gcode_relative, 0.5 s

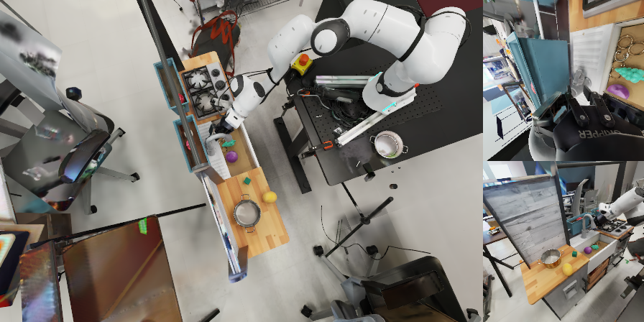R 760 -66 94, 71 21 -68, -70 4 -72, 37. Camera 733 306 1244, -6 -19 -98, -96 29 0

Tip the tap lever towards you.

G91 G1 X-0.5 Y-0.5 Z-0.1 A-0.3 B0.0 C0.1 S36.1
